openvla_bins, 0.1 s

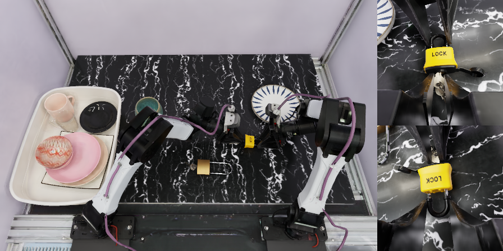R 271 59 1053, -89 19 42, 20 -67 71, 32. L 194 47 1054, 96 27 11, -19 86 -47, 18. Camera 962, -2 -51 -86

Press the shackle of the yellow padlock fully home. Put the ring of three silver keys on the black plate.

128 128 128 132 129 128 0 128 128 128 128 128 128 0
